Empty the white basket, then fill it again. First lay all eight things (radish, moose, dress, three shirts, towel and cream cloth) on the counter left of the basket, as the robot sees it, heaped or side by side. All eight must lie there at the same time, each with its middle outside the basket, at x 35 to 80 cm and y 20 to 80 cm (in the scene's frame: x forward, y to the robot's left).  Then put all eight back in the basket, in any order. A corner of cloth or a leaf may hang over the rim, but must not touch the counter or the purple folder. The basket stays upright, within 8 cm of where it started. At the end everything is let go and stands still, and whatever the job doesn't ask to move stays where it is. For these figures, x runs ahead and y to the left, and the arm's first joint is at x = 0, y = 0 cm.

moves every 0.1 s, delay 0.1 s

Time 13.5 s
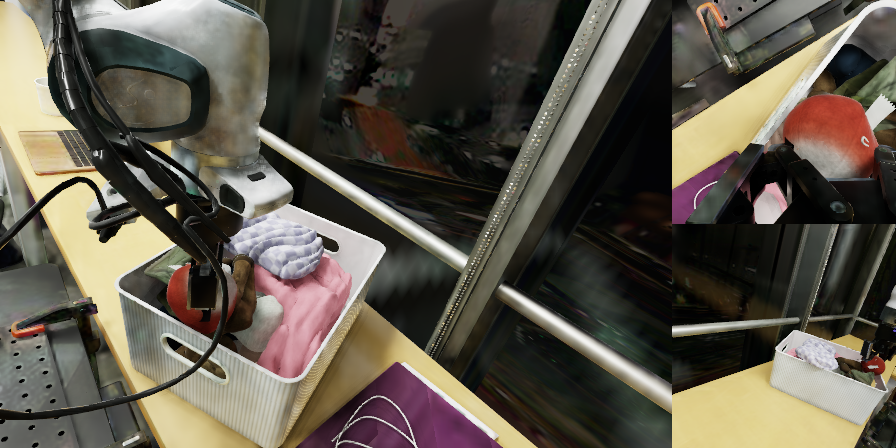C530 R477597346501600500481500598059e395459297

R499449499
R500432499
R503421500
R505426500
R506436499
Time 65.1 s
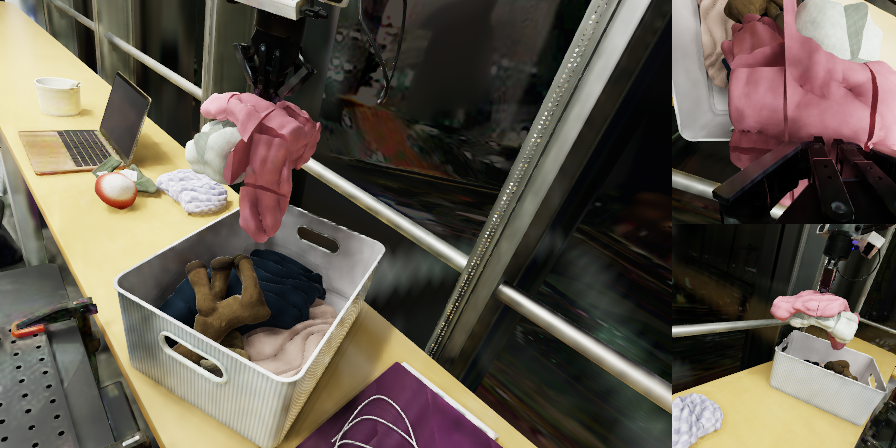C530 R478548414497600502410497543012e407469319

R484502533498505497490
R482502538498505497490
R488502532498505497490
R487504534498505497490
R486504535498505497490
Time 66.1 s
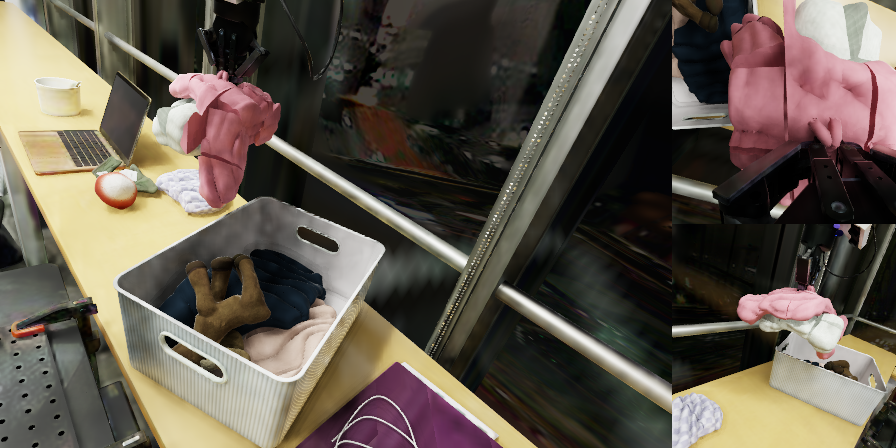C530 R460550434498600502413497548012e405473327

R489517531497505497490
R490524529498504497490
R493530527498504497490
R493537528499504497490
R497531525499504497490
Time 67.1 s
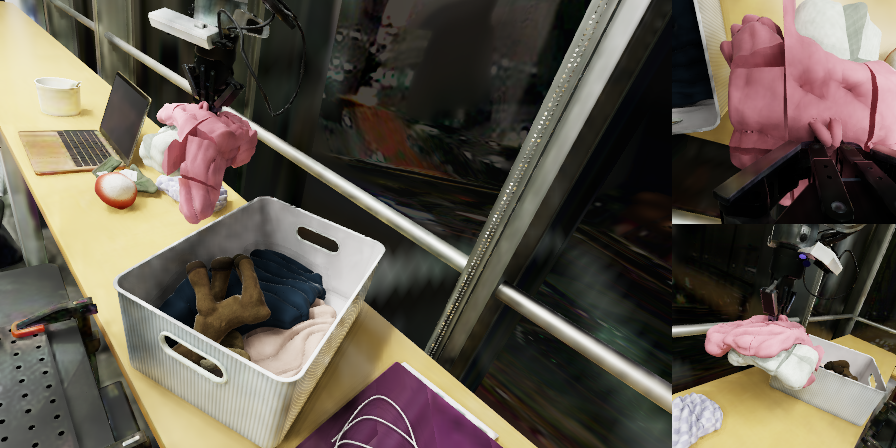C530 R451571446497600501414497551012e407481337

R506544509499502496490
R507548509499502496490
R506540508499502496490
R509543510499502496490
R511544512499502496490
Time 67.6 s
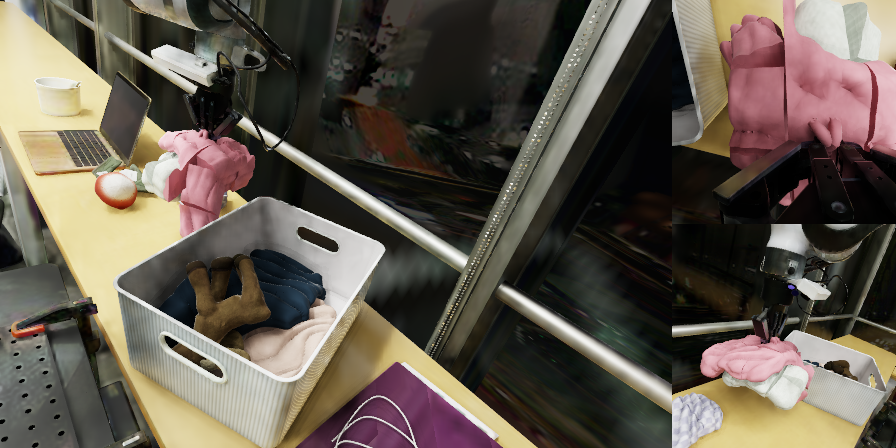C530 R451585448497600501414497551012e409486341

R513549514499502496490
R513540513499502496490
R515542516499502496490
R516543519500502495490
R518548521500502495490
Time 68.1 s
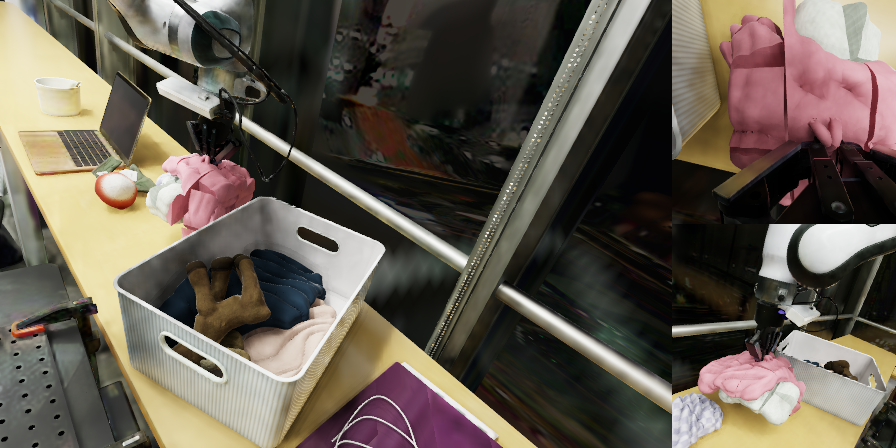C530 R453601450496600501415496552012e412493345

R515540519499501495490
R515543519499501496490
R516545521499501495490
R516543520499501495490
R514541518499501495490
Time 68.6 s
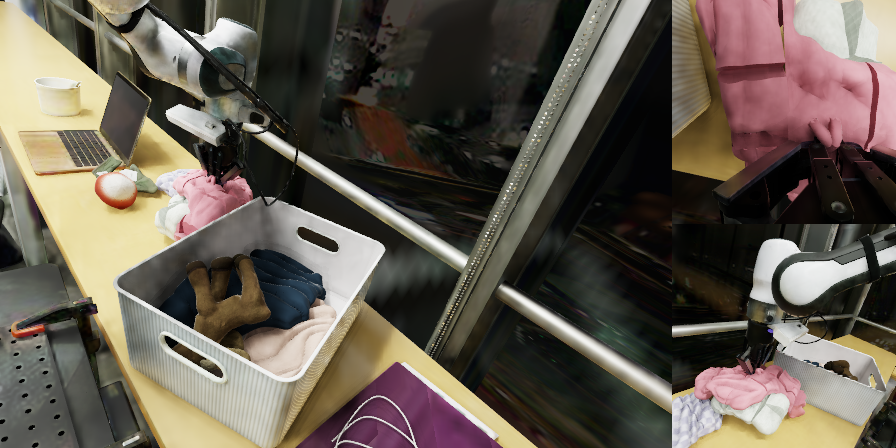C530 R456613453496600500415496553012e415501349

R512537517499501495490
R509533514500500495490
R508531512500500495490
R507524510499500495526
R507518508499500495526
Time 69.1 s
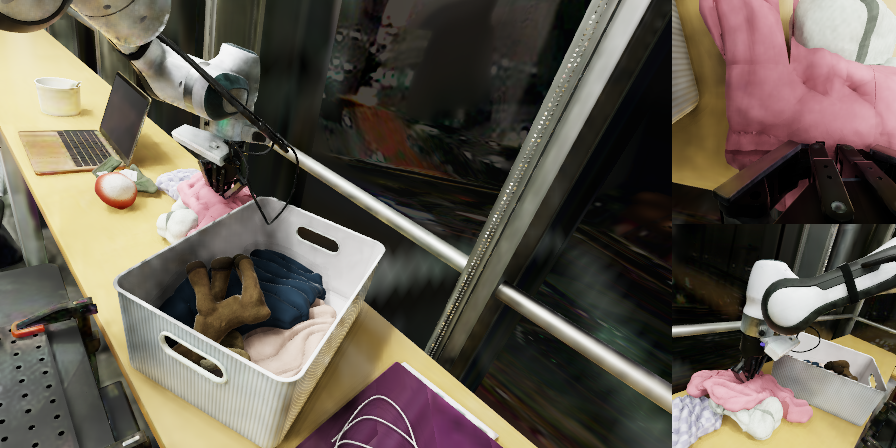C530 R457621455496600501415496553012e416509352

R506514508499500495526
R506511507499500495517
R506510507499500495508
R506511506499500495500
R504511505499500496500
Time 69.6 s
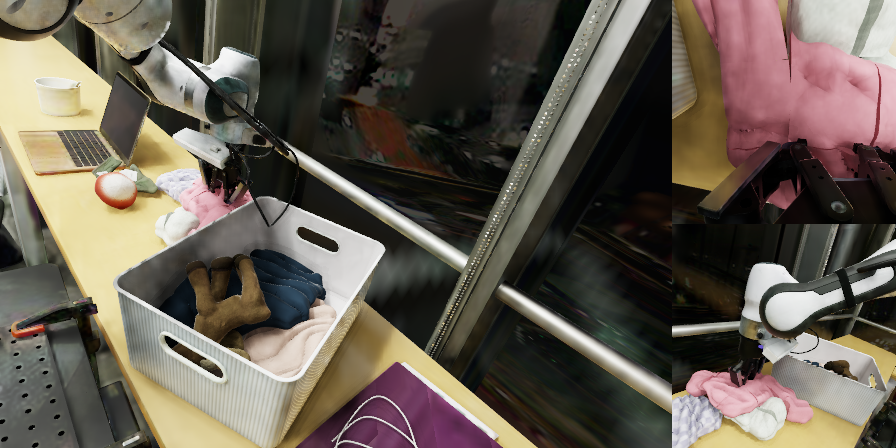C530 R458623456498600501415498553039e416511353

R502509505
R501505503
R502500501
R502498500
R501497499
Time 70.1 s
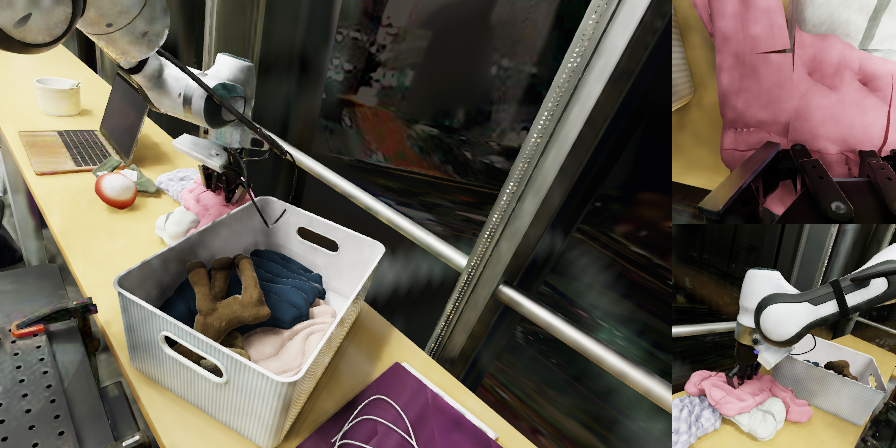C530 R459625457501600500415500553039e415513355

R500488498
R499479498
R500461496
R499445492
R501434482
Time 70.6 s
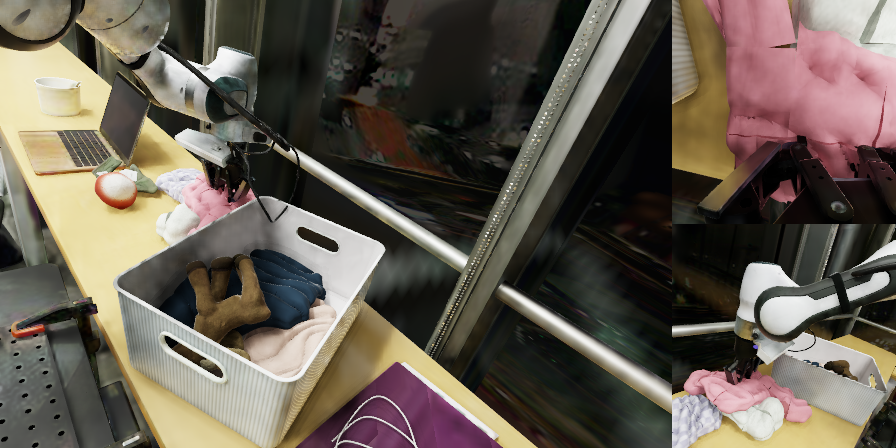C530 R461619459502600502415501553039e415510354

R503429473498500502500
R504433462497500503500
R504439454497499503500
R500452455497498504500
R496462458498498505500
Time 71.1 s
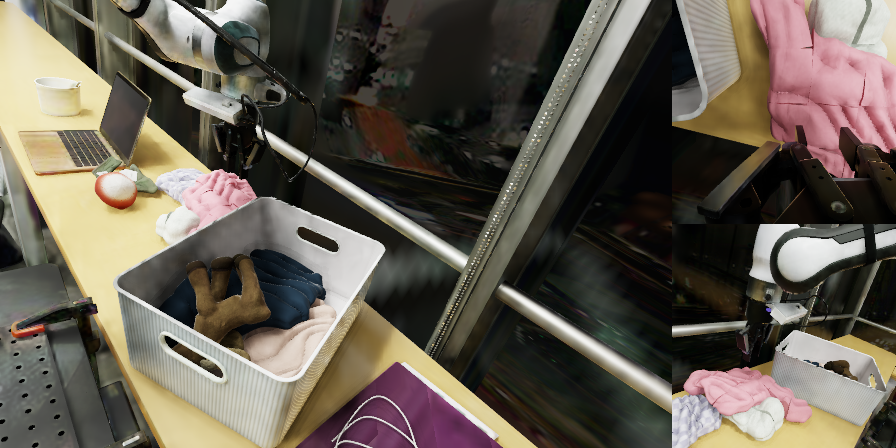C530 R467595453505600501417503555039e414499348

R490477467498497505500
R485489475498497505500
R483496482499497505500
R482499485499497505500
R484499487499497505500
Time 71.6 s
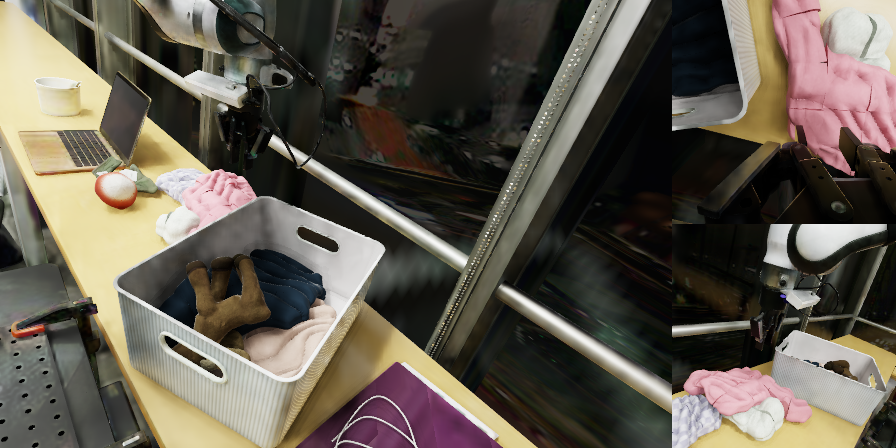C530 R468590448504600500416504555039e413491343

R486498488500497505500
R488497489500498504500
R492498491500499503500
R495500493
R498502497
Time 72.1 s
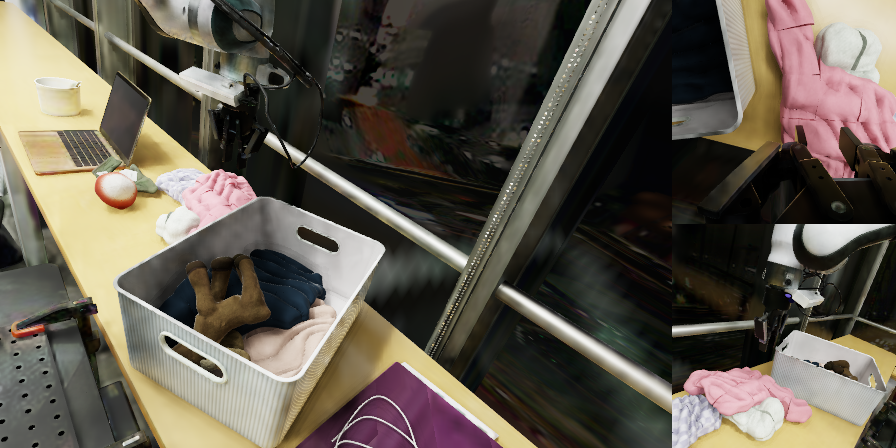C530 R465588445500600500415500553039e413489342

R499503500
R501503502
R502502504
R502501504
R502501504
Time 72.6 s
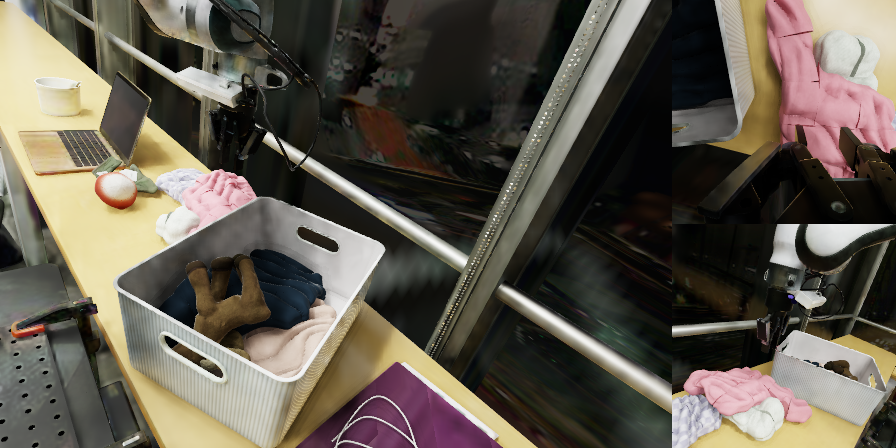C530 R464589444500600500415500553039e413488341

R502501504
R502501503
R502502503
R501502502
R501502502
R505501492500502500532
R508501481500503500532
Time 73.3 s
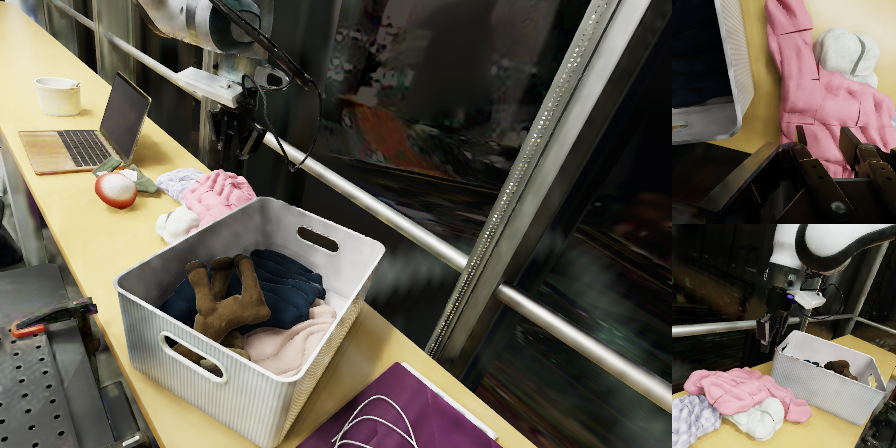C530 R464589444500600500415500553041e413488340

R512501467499505500529
R513499454499507500520
R512496449499507500511
R510493444499508499500
R508492442499508499500
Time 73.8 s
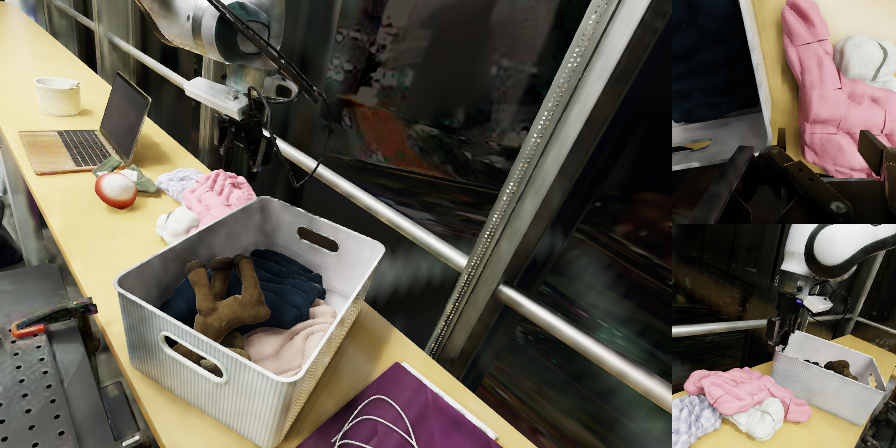C530 R471591433499600500419499559070e414484336

R506492442500508499500
R506493442500508499500
R506494441500508499500
R506494442499507500500
R506494442499507500500
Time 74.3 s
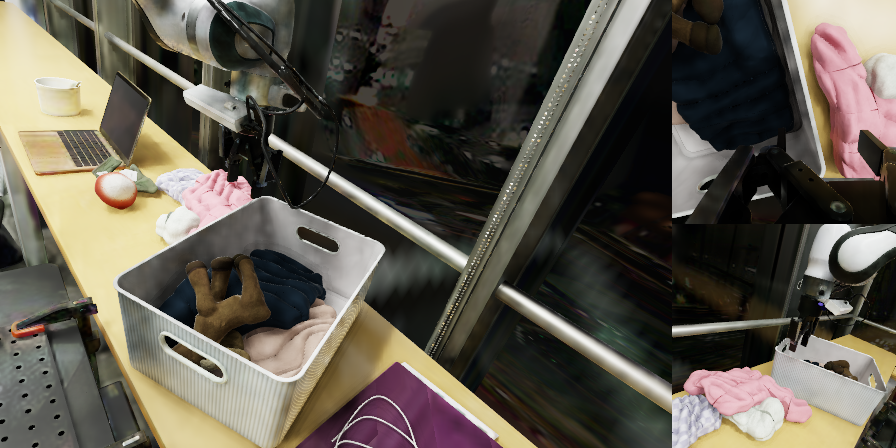C530 R477590416500600500426500567070e413476327

R507494443500507500500
R507494444500507499500
R507494444500507499500
R506494444500506499500
R505493445500506500500
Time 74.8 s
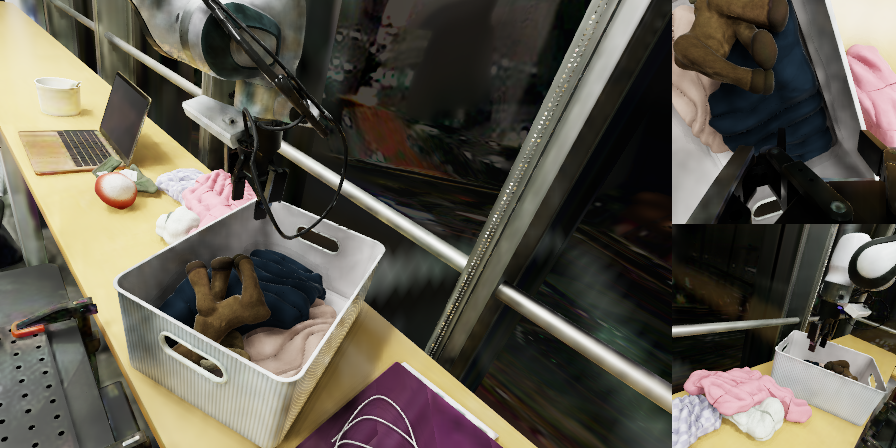C530 R482590398500600499433500574070e410471319

R506489446501506500500
R506485447501507500500
R506482449501507500500
R506472446500507499500
R507464443500508499500
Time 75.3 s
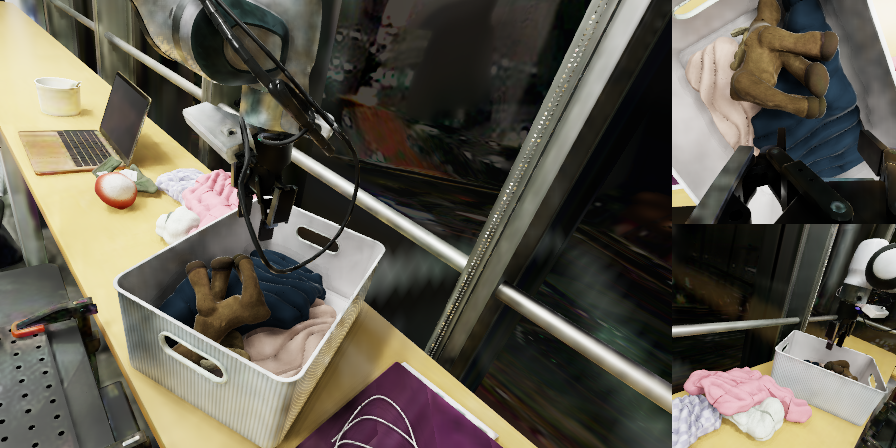C530 R488587380500600500440500580070e407466311

R504463448500507500500
R501465453500506501500
R495476468500504501500
R491486480
R488494488
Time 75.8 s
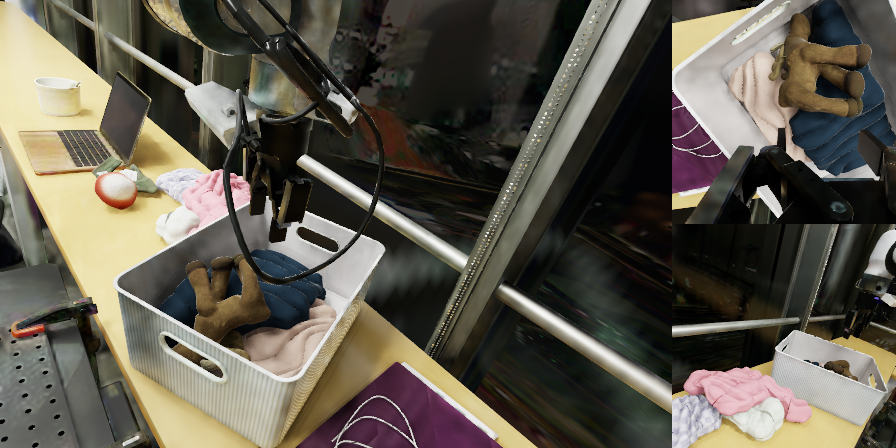C530 R492577367502600501447501585070e402462304

R489498492
R490498493
R492497494
R494496496
R497496497
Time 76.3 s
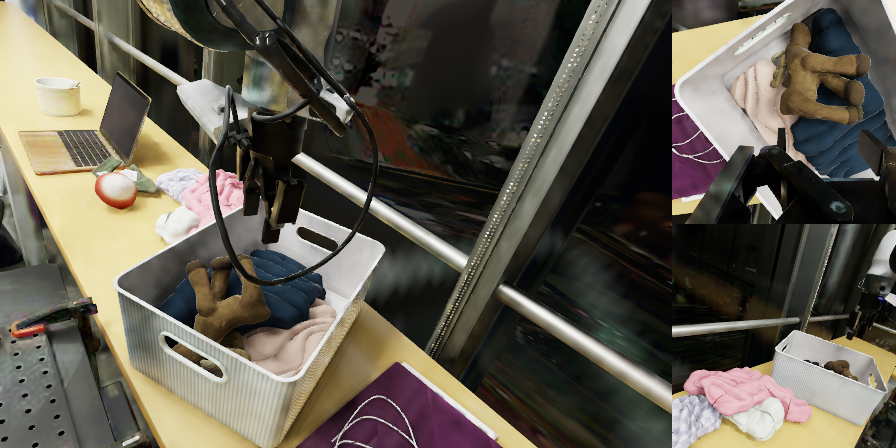C530 R490577365501600500447500585070e400461303

R499497499
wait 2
R501502501
R501502501
R501502501
R502501501
R502501501
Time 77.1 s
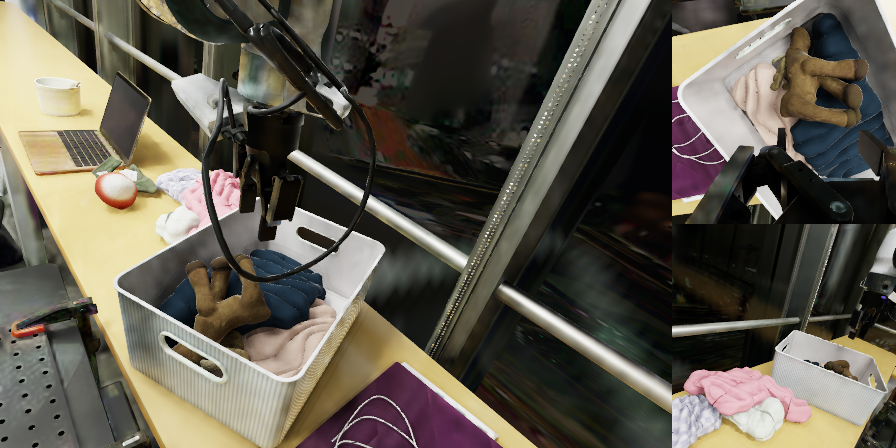C530 R489576364500600500447500585070e400461302

R502501501
R502501501
R500513499500504500494
R499525497500509500494
R498539496500514500500
R498548496500517499500
R498550496500518499500
R498551498500514499500
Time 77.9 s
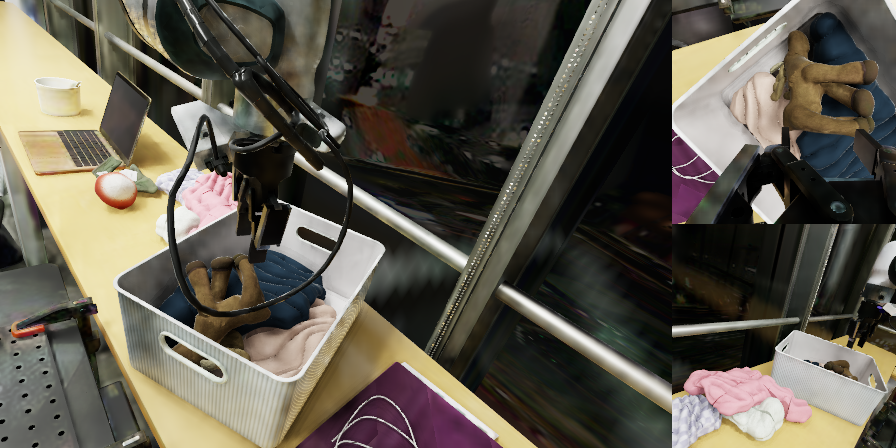C530 R488588362499600499458500591064e403463304

R499550499500509499500
R500549501501506498500
R501545502501504498500
R502541503501504498500
R502528503500503499500
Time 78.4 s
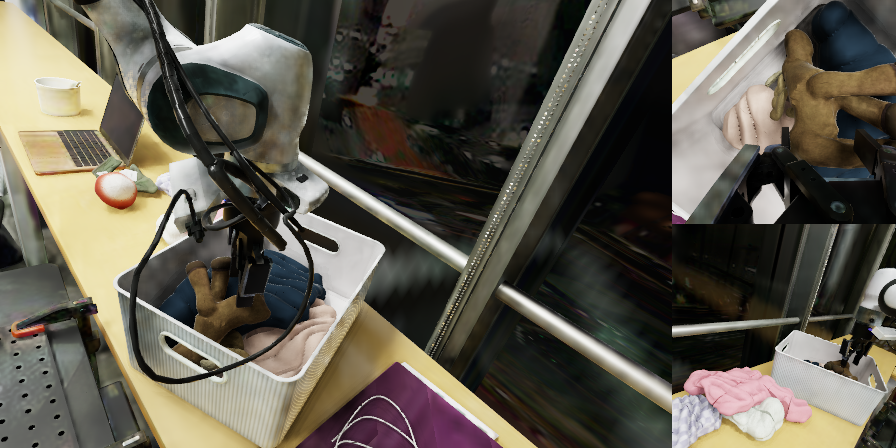C530 R487606361499600499464500593064e410466309

R503522503500503499500
R503519504501503498500
R503513504501502498500
R502516504
R501518503
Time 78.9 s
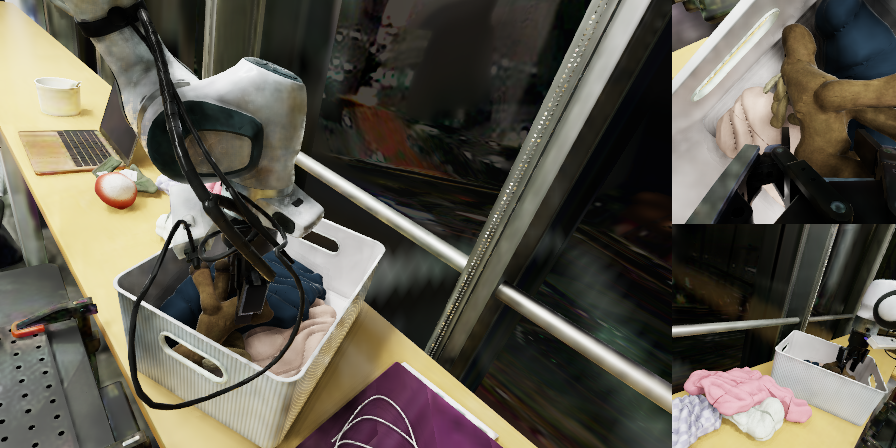C530 R487611361500600500464500593064e413469312

R500520502
R499518502
R498519501
R498520500
R497522500
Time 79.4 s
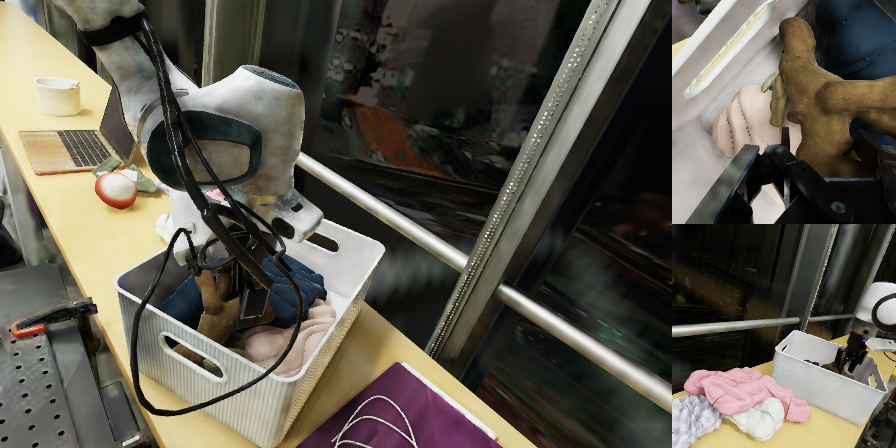C530 R488613362501600501464500593064e414470313

R497524500
R496524499
R496522499
R495521498498502502500
R495519498498502502500
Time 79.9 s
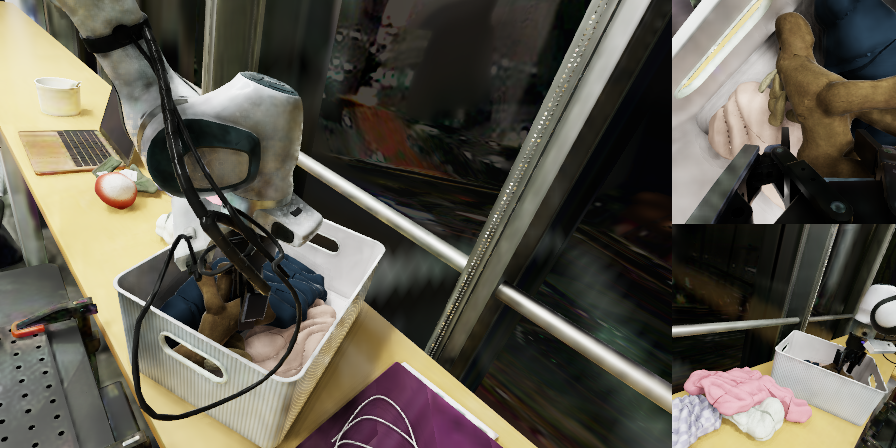C530 R488615363502600501464500593064e415471314

R495519497498502502500
R495518497498502502500
R495518497498502502500
R495517497498502502500
R495517497498502502500
R494517497498502502500
R494517497498502502500
R494517496498502502500
R494517496498502502500
R494517496498502502500
R494517496498502502500
R494517498505502504500
R494517500511502507500
R495517501516501508500
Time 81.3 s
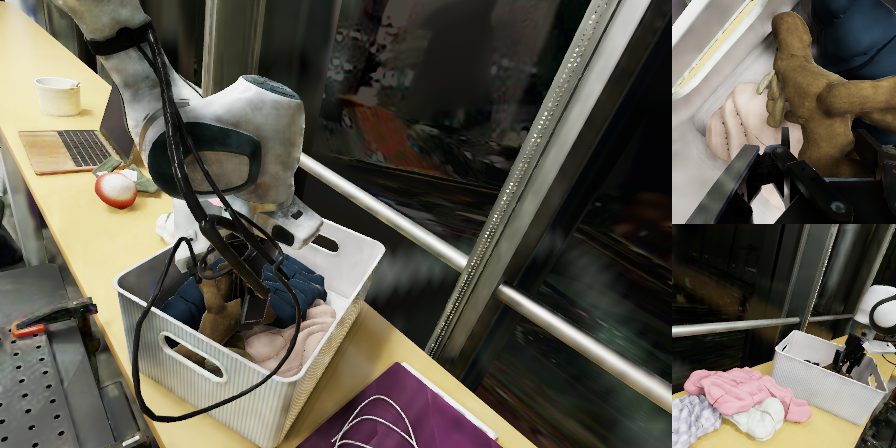C530 R488616363499600505466495594064e417471312

R495516501519500509500
R495514501519499508500
R495512502520499508500
R495510502514499505500
R495509501508499503500
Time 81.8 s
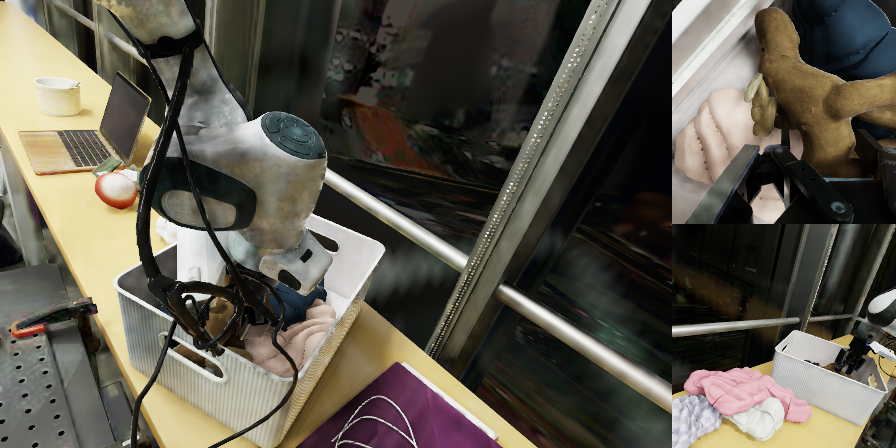C530 R488618364490595530468469590064e423473306

R495507501503499502460
R495507501501499501460
R496507500500499501460
R496508498500500501460
R496508498500499501460
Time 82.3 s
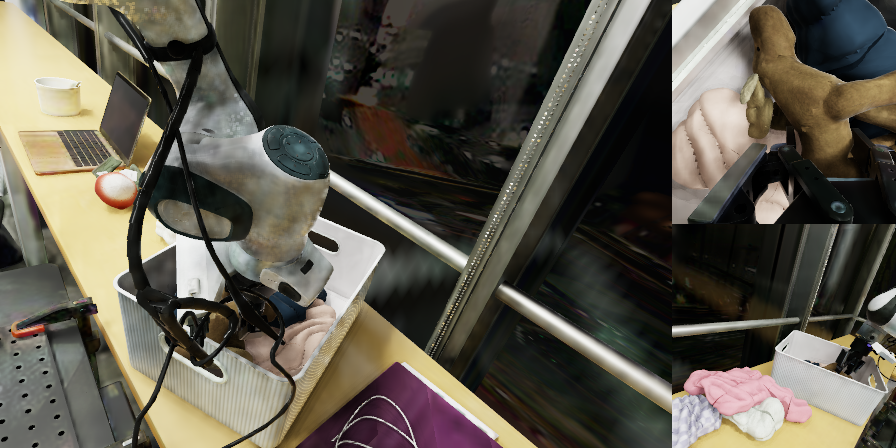C530 R488618365489594532468466589056e424473304

R496508498500499501460
R496507498
R496507499
R496507499
R496507499
R496507499
R496507499
R496507499
R496507499
R496507499
R496507499
R496507499
R496507499
R496507499
R496507499
R496507499
R496507499
R496507499
R497500500
R499493501
R500485502
R501476503
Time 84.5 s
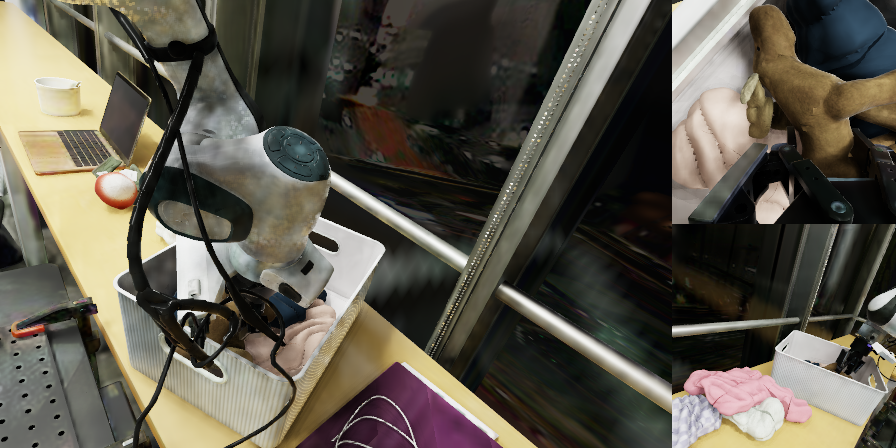C530 R488618365489594533468466588055e423473304

R502461505
R503447506
R504435506497501499490
R504428505494502498490
R501424504487502495490
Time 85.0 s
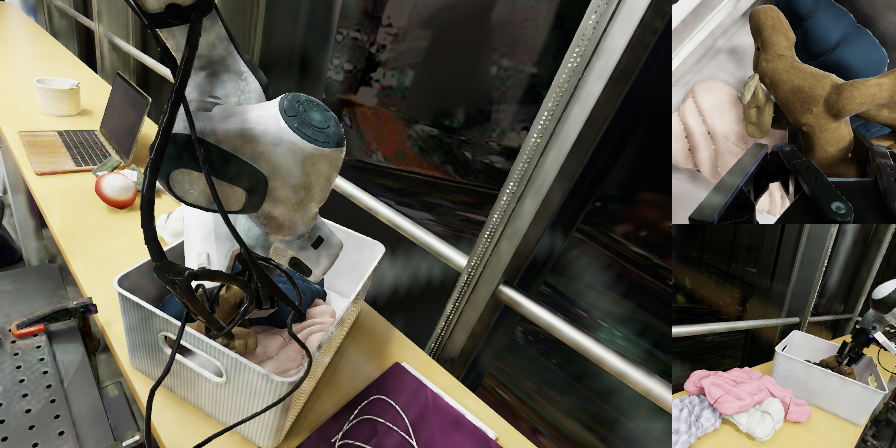C530 R489605368487594533467465588054e417469303

R499422503482502493490
R497422503478502491490
R496422502477503490490
R498432500480504491490
R501442498483504491490
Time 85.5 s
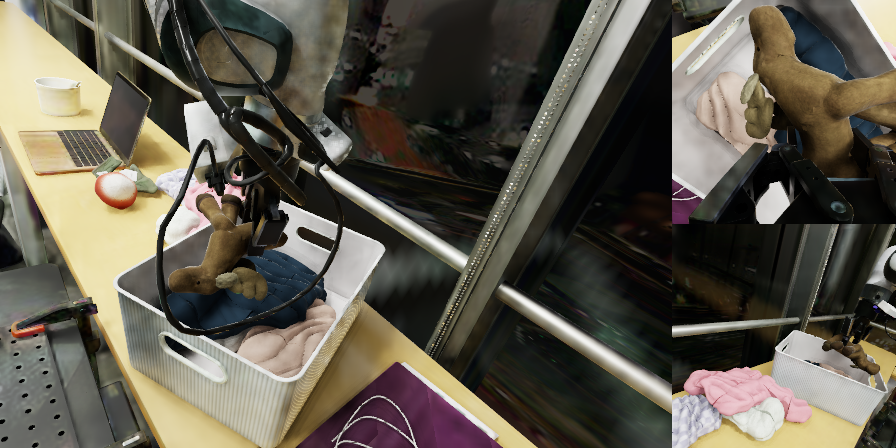C530 R487580371495599510463489592054e404462302

R504461495489504494490
R506476494493504496490
R507486494496504497490
R507489494497503497490
R506489496497503497490
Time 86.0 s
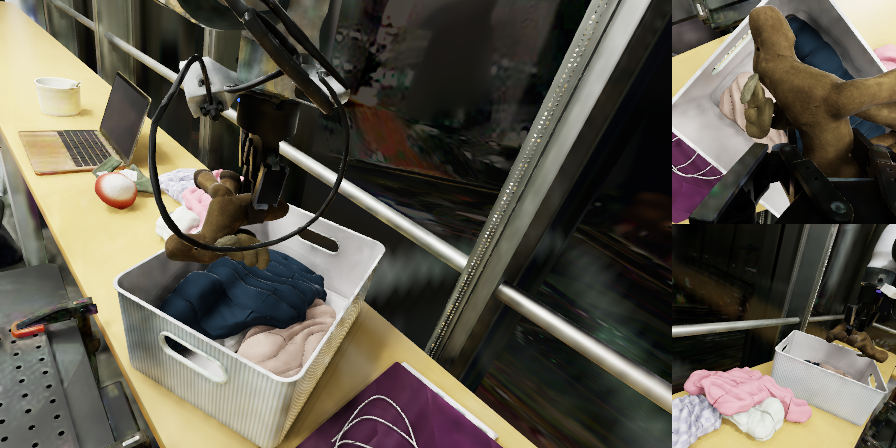C530 R486573370498600502464497593054e400461301

R505489497497503497490
R504490499498502498490
R502491500
R501494499
R500497498
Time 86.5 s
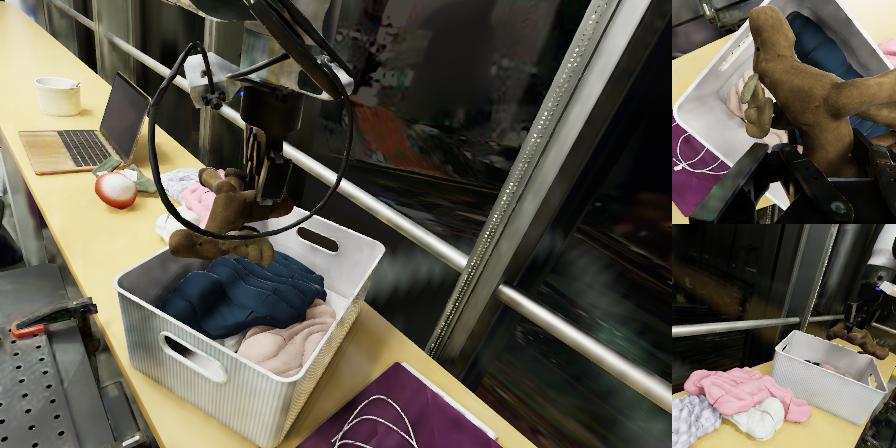C530 R488571370500600500466500594054e400461301

hold
hold
R499502500
R499502500
R499502500
R499502500
R499502500
R499502500
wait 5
R490500509499500501490
R480500517499499502490
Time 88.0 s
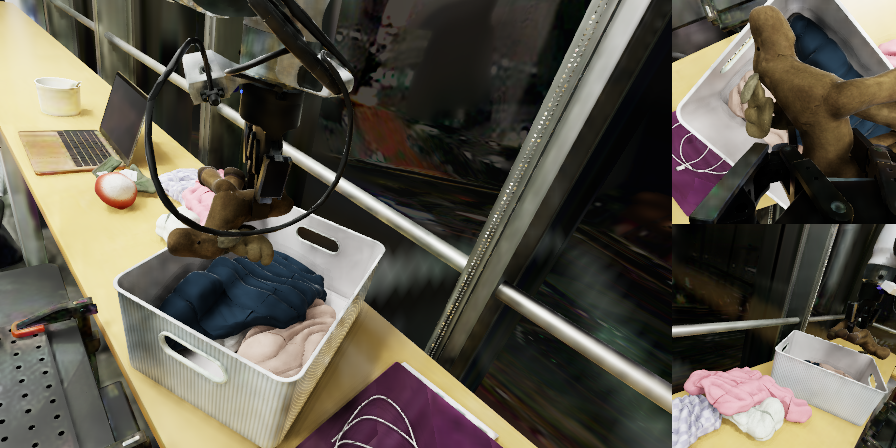C530 R487570369500600500465500594053e399461301

R469500526498499503490
R463500530498499504490
R460499532497499504490
R470498524498500504490
R472498524498500504490
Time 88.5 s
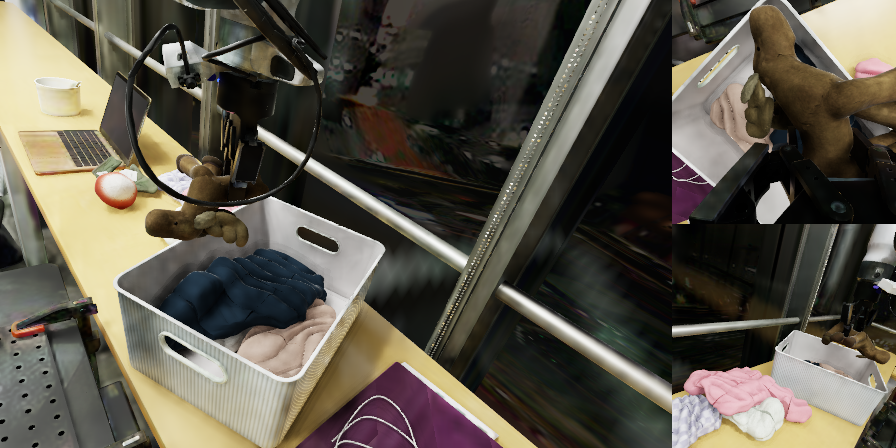C530 R475571380497600497462502593053e398461303

R472497525498500505490
R468497530498500505490
R473497528499500505490
R471498530499500505490
R470498532498501506490
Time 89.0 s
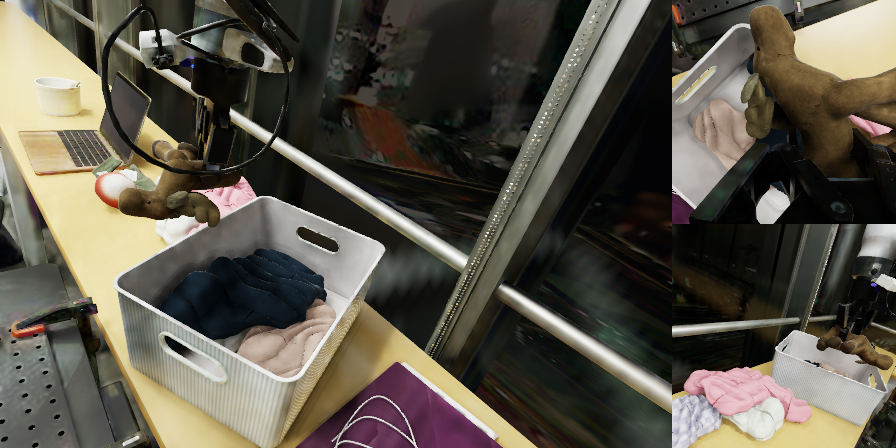C530 R464571387494600494460503592053e396461306

R466499535498501507490
R473499531499501506490
R471499533499500507490
R469499533499500507490
R465498536499501508490
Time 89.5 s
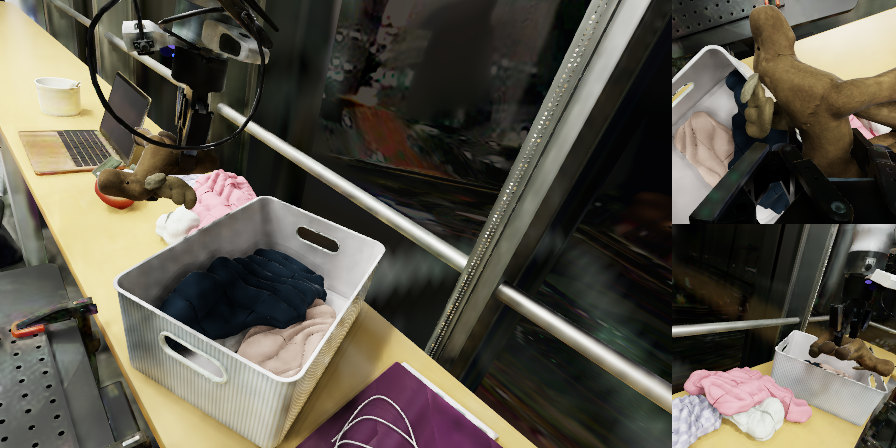C530 R453571397490599491458505591053e397462309

R471498532499501507490
R469498533499501507490
R468498534498501507490
R464499537498501508490
R469499533499501507490
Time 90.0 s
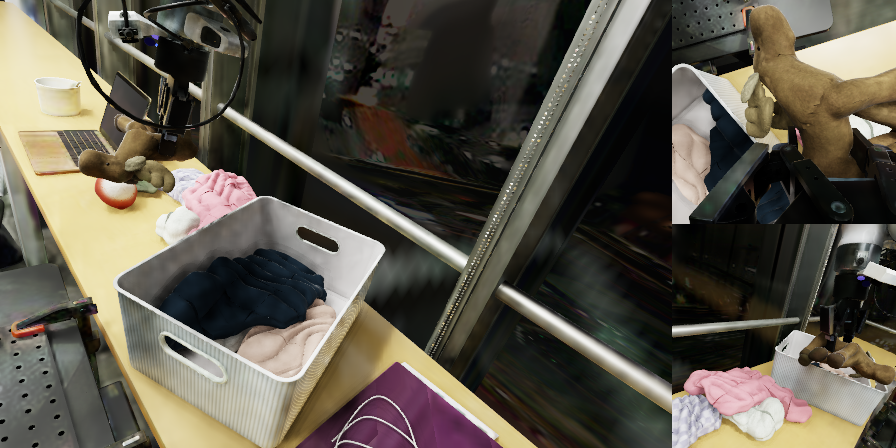C530 R441571406487598488457505590053e399464314

R469502533499500508490
R467505534498500509490
R464507536497500509490
R470506532498501508490
R471513531498501508490
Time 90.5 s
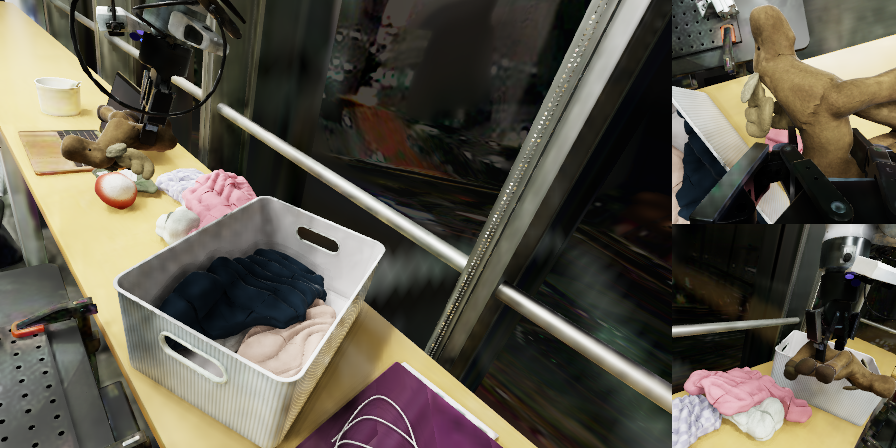C530 R429573416482597485454505589053e401467320

R473520530498501508490
R471526530498501508490
R477522526498501507490
R481528523499502505490
R486534521500502504490
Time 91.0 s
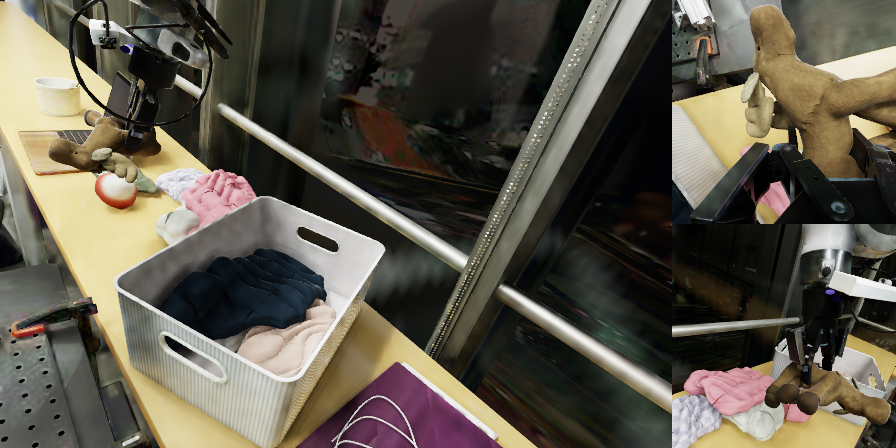C530 R420581423477596482453505588053e405473328

R488540520501502503490
R492534518
R495538514
R499541511
R501546510
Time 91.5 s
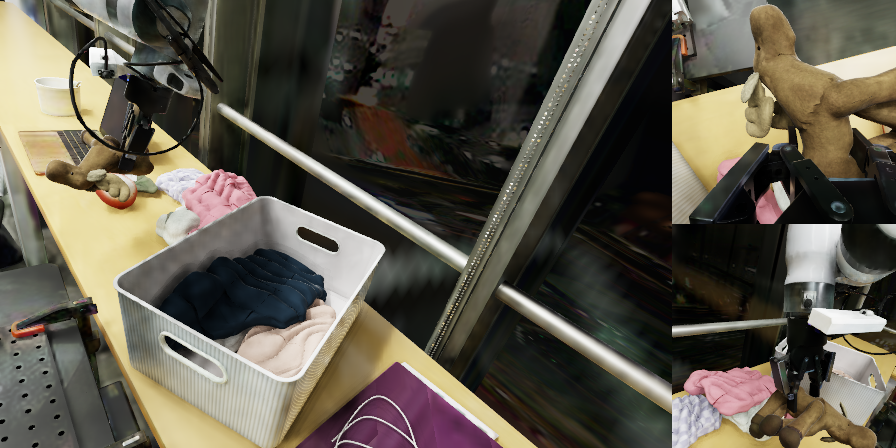C530 R416595426474595482453504588053e408478333

R501539508
R501542506
R501543505
R501547505
R501539504
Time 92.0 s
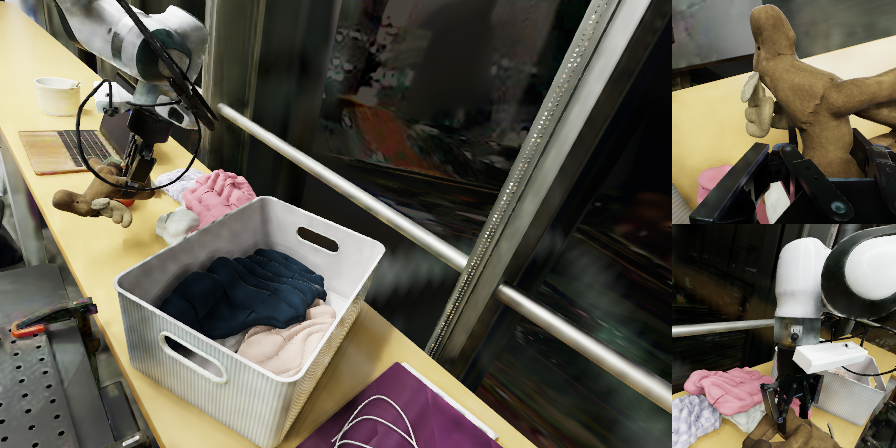C530 R416610427474595483453503588053e411484338

R501538504
R501538504
R501533505
R501530505
R502526505
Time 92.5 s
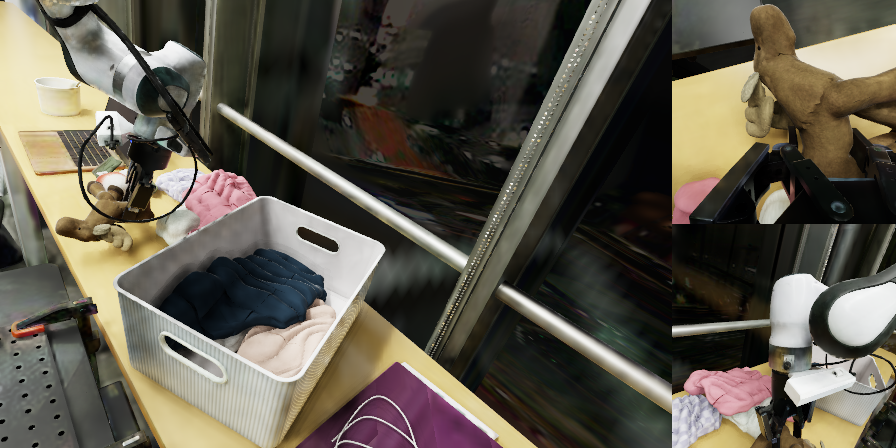C530 R416623427474595482453503588053e413490342

R502523506
R504516505500501499514
R505510503500501499507
R505506503500501499514
R505503503501502499508
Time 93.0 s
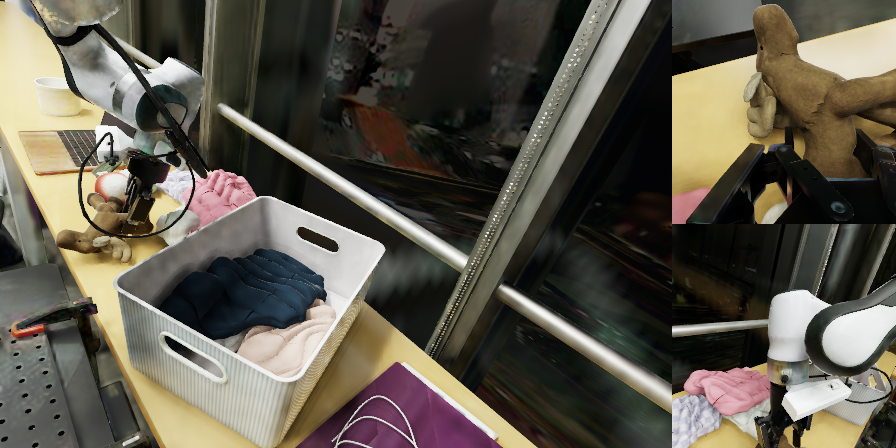C530 R416628426474595482453504588061e414493344

R505503503501501499512
R504503503501501500506
R506492504500501500505
R508482506
R513462509
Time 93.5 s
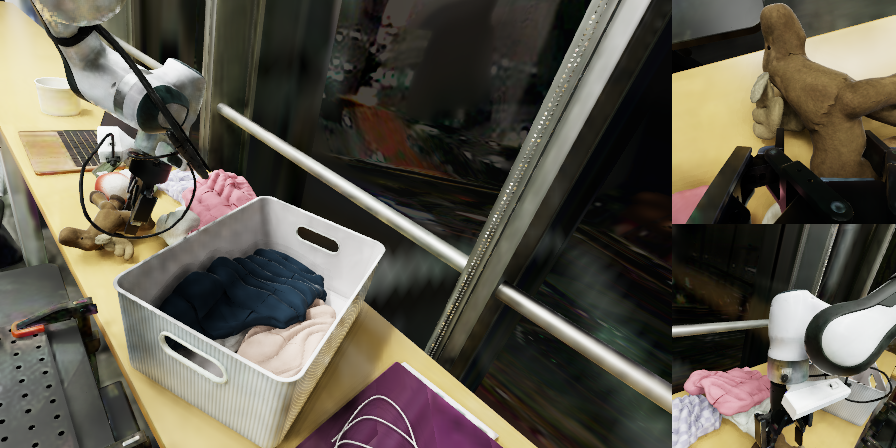C530 R417627427475595483453504588073e414492343

R517445509
R519432502501501498500
R519426495503501496500
R516426485505501494500
R513429476506501493500
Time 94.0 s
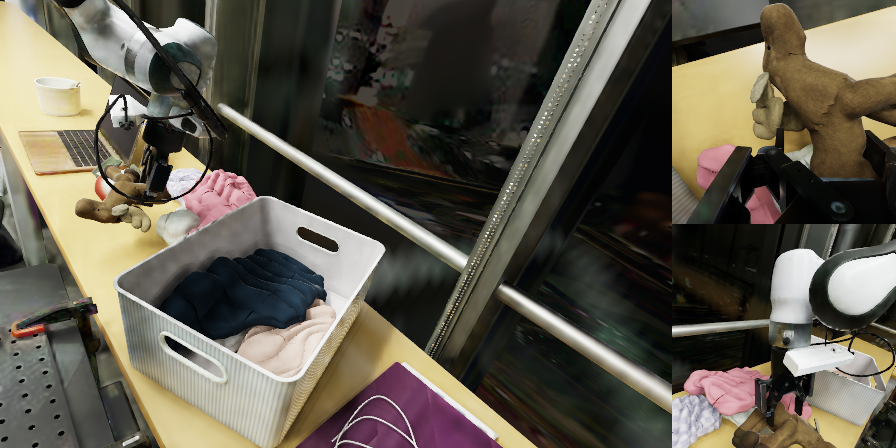C530 R426606430481597486454504589073e411484338

R508441471505500494500
R505452471505500495500
R500471478503500498500
R497486485
R495496492
